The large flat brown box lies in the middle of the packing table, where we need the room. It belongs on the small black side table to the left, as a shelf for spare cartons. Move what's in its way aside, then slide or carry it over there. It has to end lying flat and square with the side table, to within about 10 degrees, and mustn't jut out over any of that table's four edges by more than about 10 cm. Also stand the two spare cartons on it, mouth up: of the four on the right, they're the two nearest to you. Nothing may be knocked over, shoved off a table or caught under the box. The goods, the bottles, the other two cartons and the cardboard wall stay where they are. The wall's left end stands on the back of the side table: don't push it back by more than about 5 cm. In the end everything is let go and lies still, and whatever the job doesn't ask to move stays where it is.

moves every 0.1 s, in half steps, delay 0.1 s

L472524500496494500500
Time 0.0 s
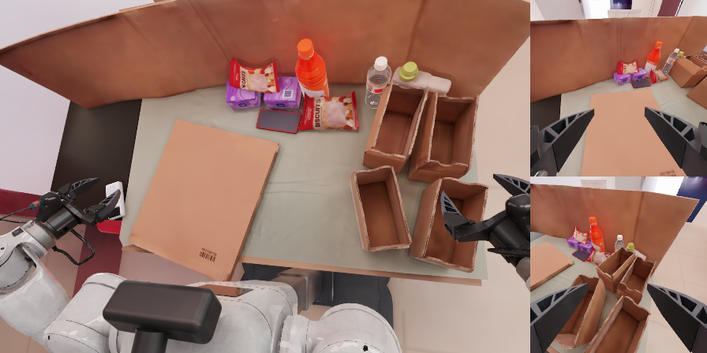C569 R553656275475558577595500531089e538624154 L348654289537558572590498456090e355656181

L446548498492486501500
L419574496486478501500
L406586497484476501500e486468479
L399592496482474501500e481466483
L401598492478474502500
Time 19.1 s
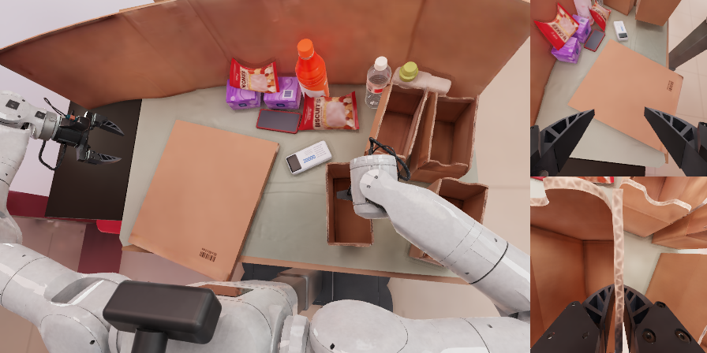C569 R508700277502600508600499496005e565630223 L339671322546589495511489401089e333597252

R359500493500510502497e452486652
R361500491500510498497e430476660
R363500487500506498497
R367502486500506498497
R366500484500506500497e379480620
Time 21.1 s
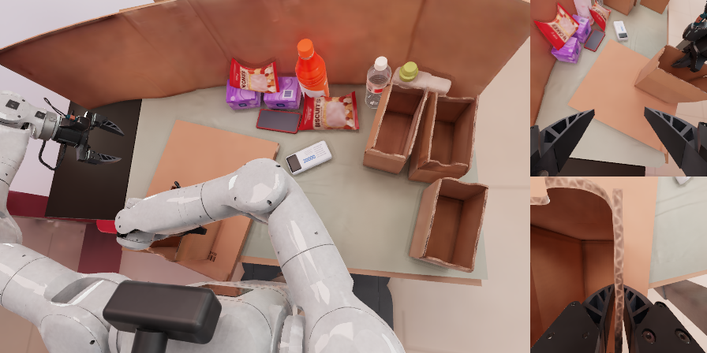C569 R388705264503600507594500466009e464629272 L339671322546589495511489401089e333597252

R498502500500500500522
hold
hold
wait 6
R502464504
R502428506
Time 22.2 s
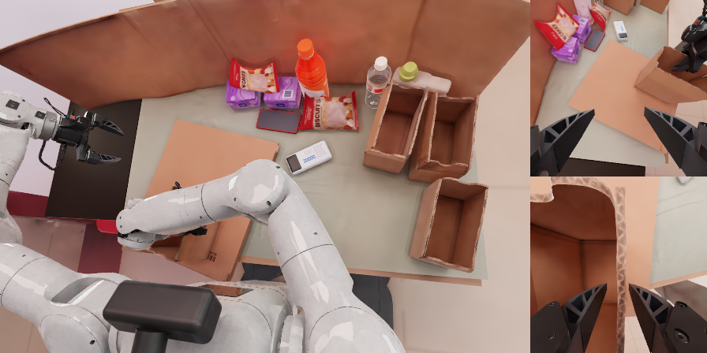C569 R388704264503600507594500466034e464628273 L339671322546589495511489401089e333597252

R501392512
R505374514
R550404522502500502526
R596444527504500502526
R626478526502502500515
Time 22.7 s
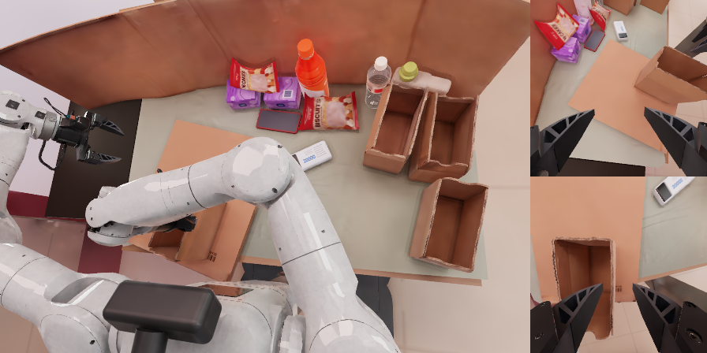C569 R391682266502600507594500467046e468613277 L339671322546589495511489401089e333597252

R632490524
R636498521
R636498521
R636500521
R636500521
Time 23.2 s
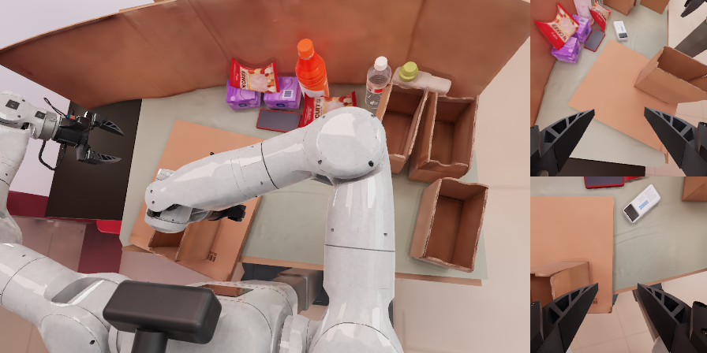C569 R424679272502600507594500466060e500610283 L339671322546589495511489401089e333597252

R638500521
R636498521
R636498519
R636498519
R638500515
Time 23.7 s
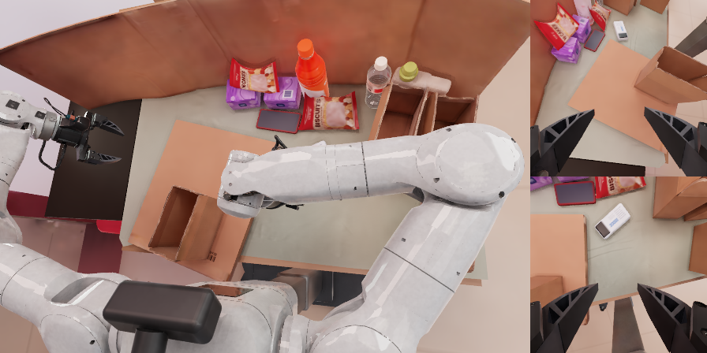C569 R462680278502600507594500467060e539609269 L339671322546589495511489401089e333597252

R637502511
R637502501
R636502495e581492361
R636504489498502500500e565496353
R635506483
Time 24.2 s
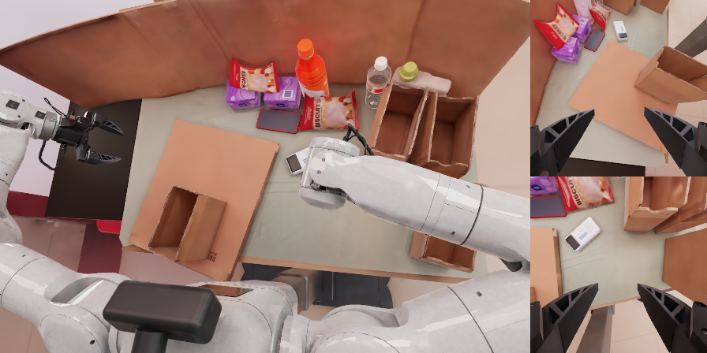C569 R497680279502600507595500468060e563609239 L339671322546589495511489401089e333597252

R633508476
R632510470
R630510464
R629512460500504502500
R627512454
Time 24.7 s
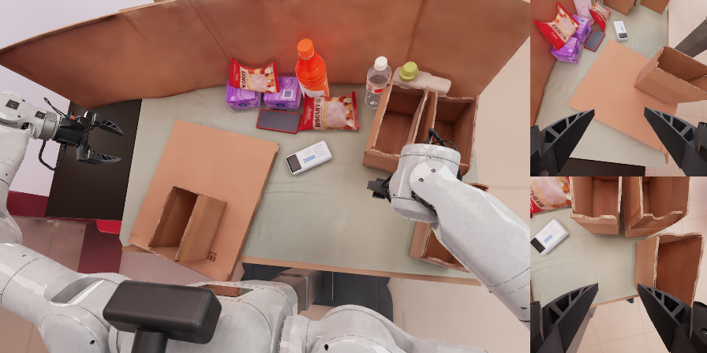C569 R530683273502600506595500470060e569612203 L339671322546589495511489401089e333597252

R626514450
R624514450498504502500
R624512450e476338470
R623508450e476328498
R623504450494496496500e475360510
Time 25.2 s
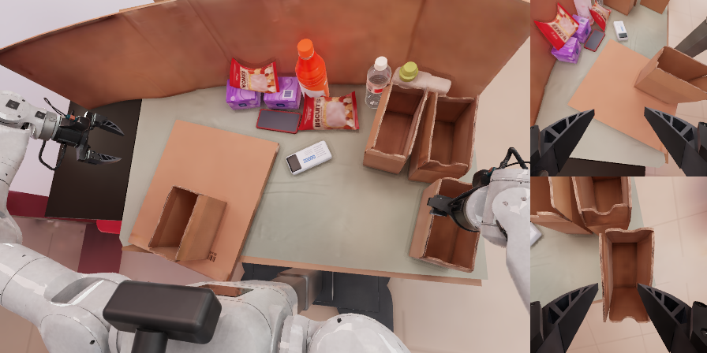C569 R556687263499600508594503467060e563605184 L339671322546589495511489401089e333597252

R585500463494496496500e483410515
R546498476496498496500e491456511
R513496493
hold
hold
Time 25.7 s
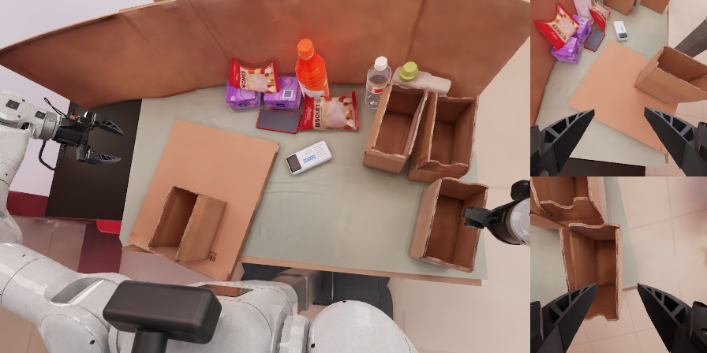C569 R570687257501600505595501469060e561589186 L339671322546589495511489401089e333597252

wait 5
R504528502
R508556503498498498500
R504578498
R502584498e518512545
R502580494498500502480e516508545
R504570494498500500480
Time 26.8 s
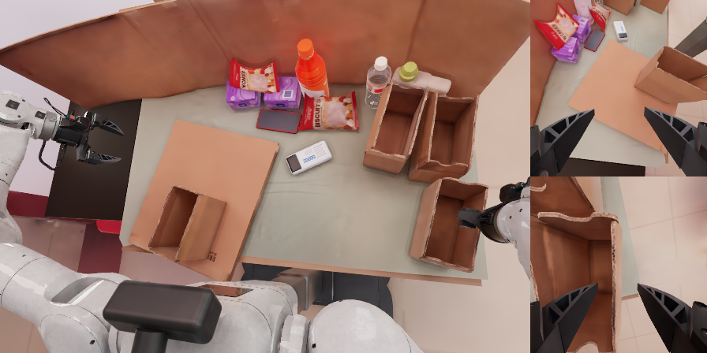C569 R571702258502600506595500470056e564592191 L339671322546589495511489401089e333597252

R504558496498500500489
R502548496
R502526498500500500460
R500510498500500500460
R500502498500500500475
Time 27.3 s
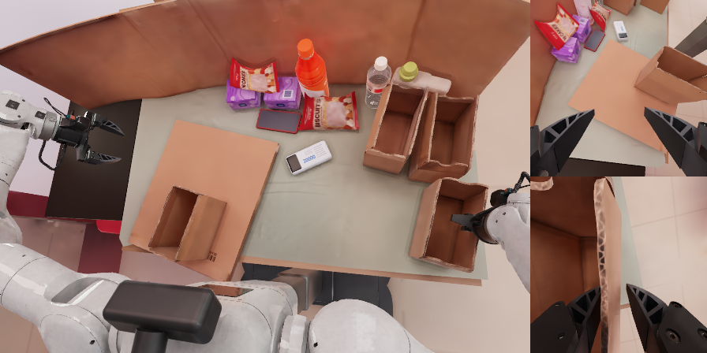C569 R572713258502600505595500470016e566596197 L339671322546589495511489401089e333597252

R500502498498500502495
hold
hold
hold
R496472498
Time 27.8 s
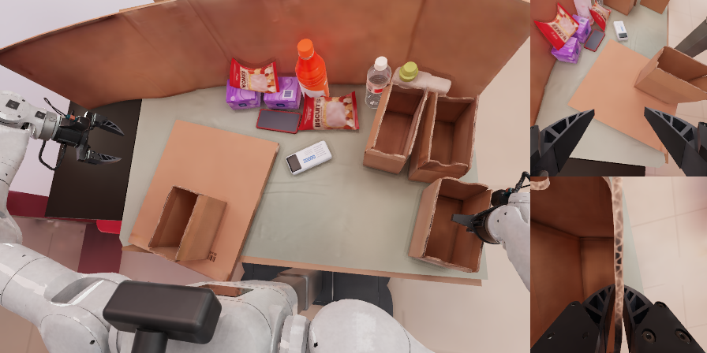C569 R572713258502600505595500469005e566596197 L339671322546589495511489401089e333597252

R494442496
R496426500
R496426502
R500456504e487466491
R502484506e494480502
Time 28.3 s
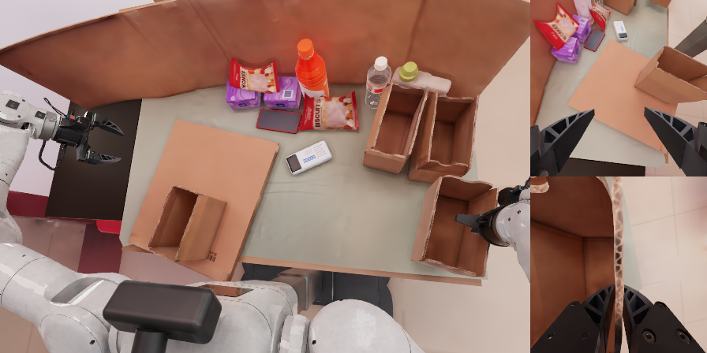C569 R570700257501600504595500469005e563590192 L339671322546589495511489401089e333597252

hold
hold
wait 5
R468500506
R437500513
R397500522502500500497
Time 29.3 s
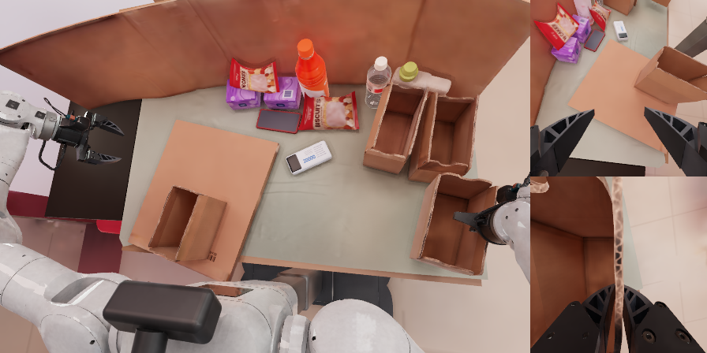C569 R567699258502600504595500469005e563589193 L339671322546589495511489401089e333597252

R378502526
R366502527
R368502526500498502497
R366500529
R366500529500498504497
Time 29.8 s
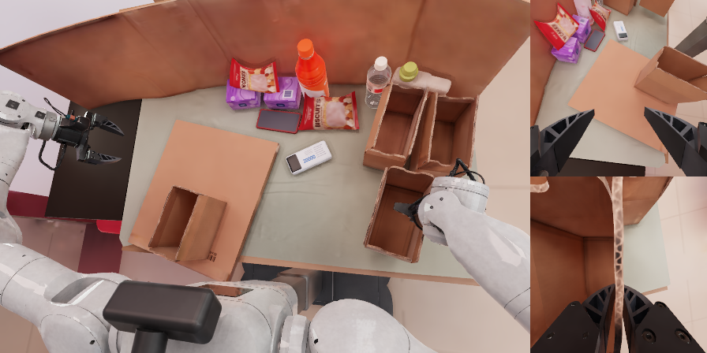C569 R538699264504600505594498466005e567598201 L339671322546589495511489401089e333597252

R364500531502500504497
R364502533
R363500539
R365498545
R368498552
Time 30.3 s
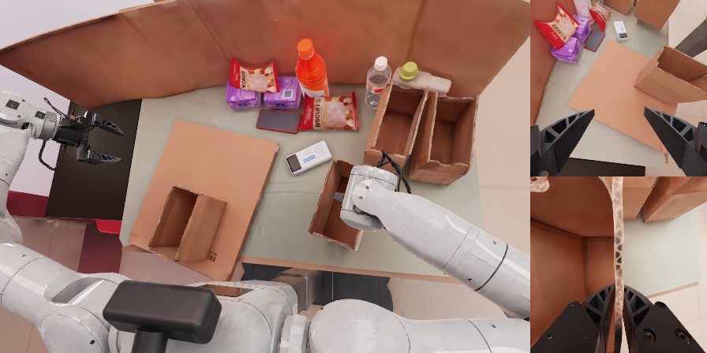C569 R506700272503600505594498465005e566625224 L339671322546589495511489401089e333597252

R374500558
R386502561
R387502563
R387500565
R387500565e396482602
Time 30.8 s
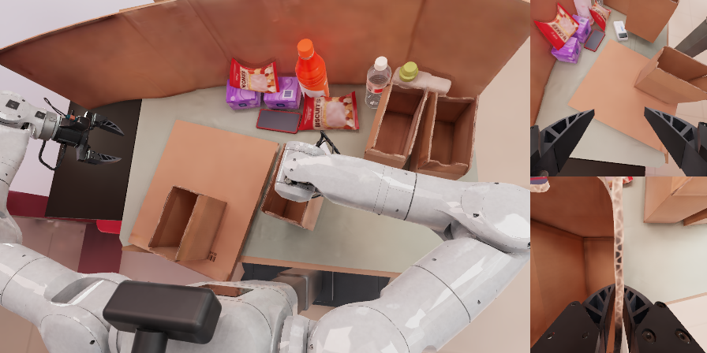C569 R478700285502600505594500466005e551631255 L339671322546589495511489401089e333597252

R385500563e391476591
R387498563
R382498557
R380500554e376478552
R377498550e373472540
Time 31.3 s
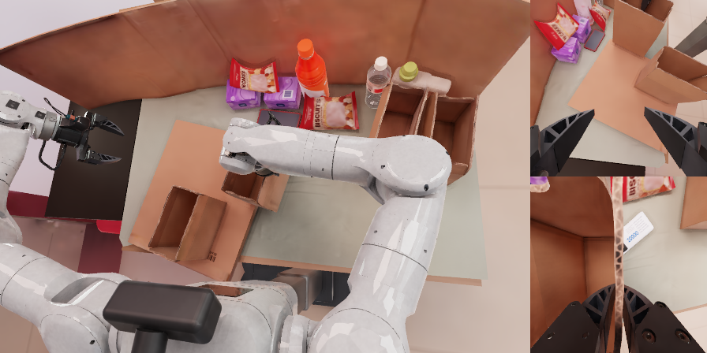C569 R446700301501600505594500466005e520629277 L339671322546589495511489401089e333597252

R381496549
R377498544
R375496540
R392508532
R412522525
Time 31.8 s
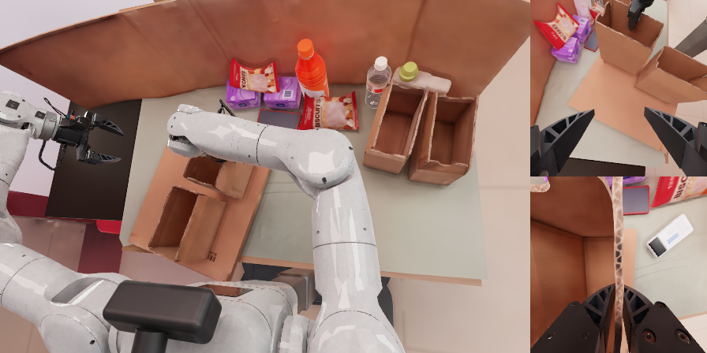C569 R415700313502600505594500467005e489626281 L339671322546589495511489401089e333597252

R453532514
R484534503
R500522502500502498531
R500508500500502498531e496512496
R500502500500500500521e500510498
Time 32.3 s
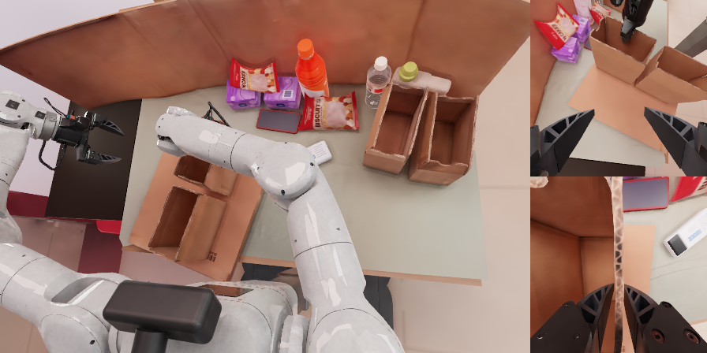C569 R407705316502600505594500466022e475628278 L339671322546589495511489401089e333597252

hold
hold
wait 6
R500464500
R500430500
R498392504 L531500492500504498500
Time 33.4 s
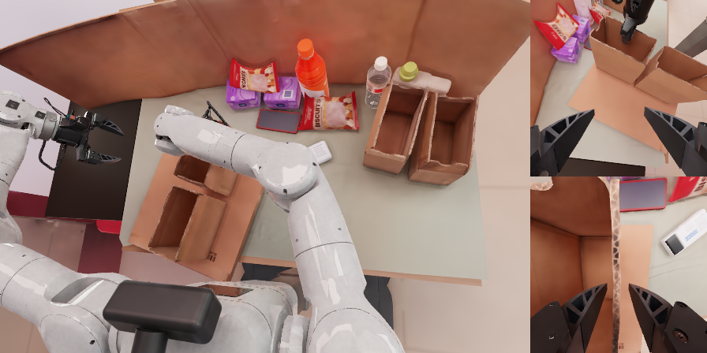C569 R407704315502600505594499466034e475628278 L339671322546589495511489401089e333597252

R500374502 L565498481500508496500
R544402493504498502500 L598494472504512494500
R593440483508496497500 L618492467506516494500
R626476472506494496500 L625490462506518494500
R630488470506494498500 L625492462504518494500
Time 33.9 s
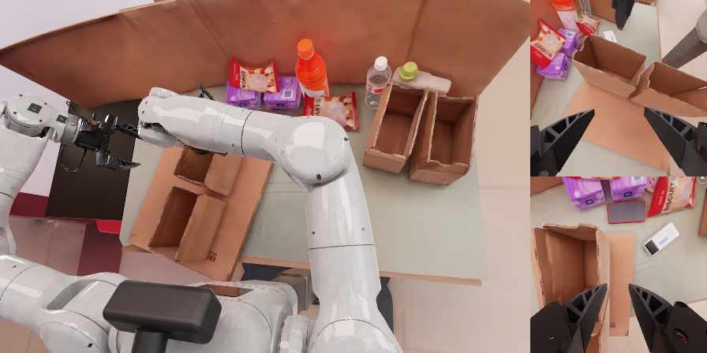C569 R418679312502600507595500468034e492613282 L360671315548587491502489401089e329597244

R632496468506494500500 L625494460506518494500
R632494466506494500500 L623496456506516494500
R632494464504494500500 L621500450504516496500
R632494466504494500500 L620504446504518498500
R630494466506494498500 L618508441506520500500e503508512
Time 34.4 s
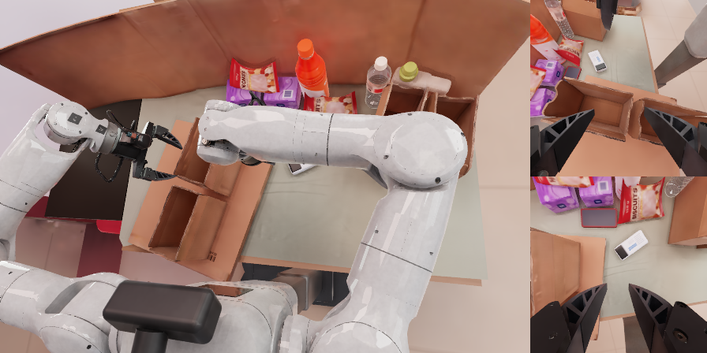C569 R451678303502599511597501474034e526611277 L392671304551585488488493401089e328598242

R630496464506496498500e616468421 L615510437506520500500e506510520
R630496464506496500500e613464405 L613516431504518498500
R634494465506496498500 L613520427502518500500
R632494464504496498500 L603540430505518510500
R629496462504496500500 L593562433509518517500
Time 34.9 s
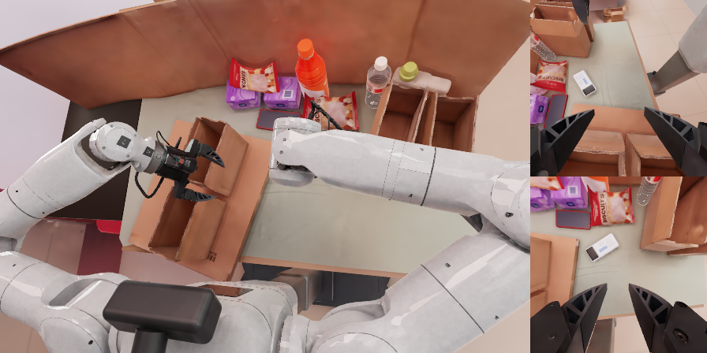C569 R484677294503599516598500481034e554607254 L421674290548586486474499403089e332597250

R630496464506498500500 L562594445510514529500e560508596
R629496462504498500500e553512337 L535618459511510539500e574530605
R629494462504498502500e535522333 L520630468509506539500
R630494464506498502500 L508634473509504541500
R632496464506500500500 L500634480511502543500
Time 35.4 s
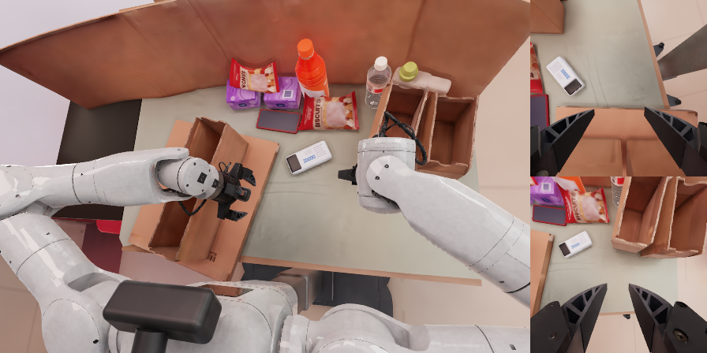C569 R517676284502598521599500488034e569610216 L431701282519598496469502405089e350600273

R629496462504500500500 L500632476509504541500
R630494464506500500500 L504610476507504534500
R632494466506500500500 L503588482506502528500e640510545
R625494460502496496500e457344431 L502546496505504516500
R629492458499494492500e456368449 L500512504504504506500
